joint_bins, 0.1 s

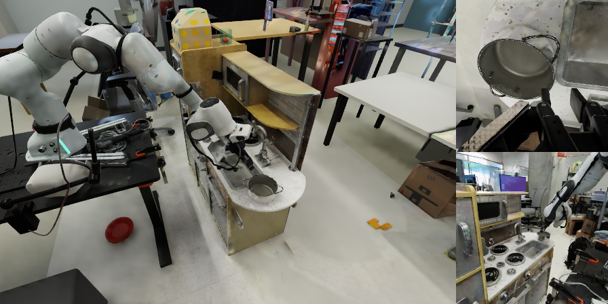R joints -28 61 4 -87 -1 175 -31, 720 -327 123, 43 -15 -89, -4 98 -19, 30. Camera 389 -976 786, 26 73 -63, 94 -34 -1

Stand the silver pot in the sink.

127 130 129 131 128 126 127 88
